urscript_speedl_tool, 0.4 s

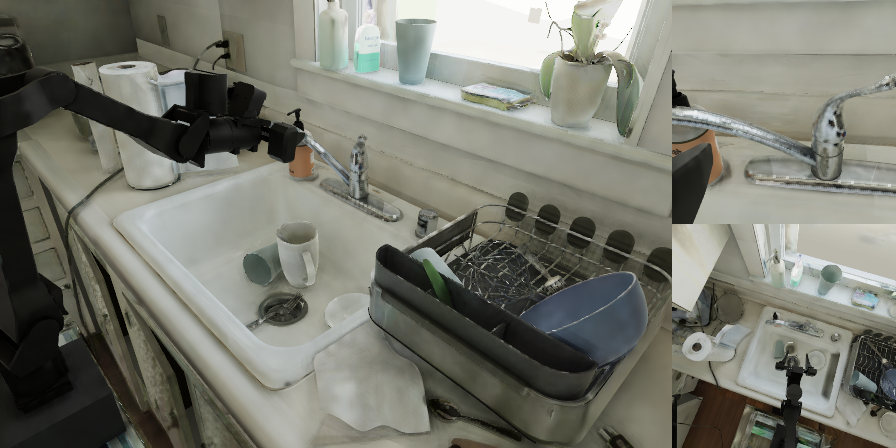R -102 307 840, 61 21 76, 77 3 -63, 86. Camera 533, 0 52 85, 100 0 0

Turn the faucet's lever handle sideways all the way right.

speedl(in_tool([-0.005, -0.012, -0.037, -0.02, 0.01, -0.05]), a=5)
rq_move(0)
